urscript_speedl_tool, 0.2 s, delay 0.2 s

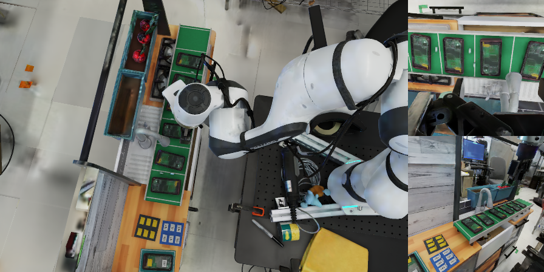R -53 998 301, -9 99 14, -14 13 -98, 89. Camera 1291, 0 97 25, 100 0 0

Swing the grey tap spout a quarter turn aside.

speedl(in_tool([-0.021, -0.004, 0.039, -0.12, -0.16, 0.06]), a=5)
rq_move(0)
